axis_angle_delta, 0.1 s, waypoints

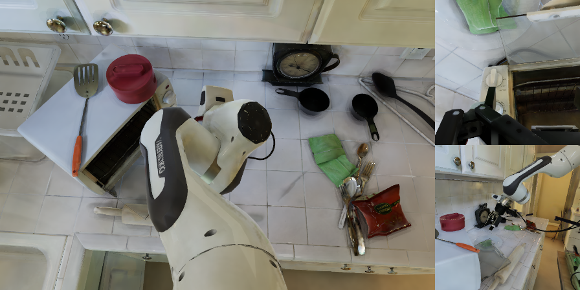R 623 73 178, 40 39 -83, -67 74 2, 87. Camera 261 16 887, 41 -3 -91, -8 -100 -1

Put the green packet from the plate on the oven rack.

position: -0.3 -4.3 -2.8; rotation: 0.46 -0.70 0.54 8.4; gripper: 8.7
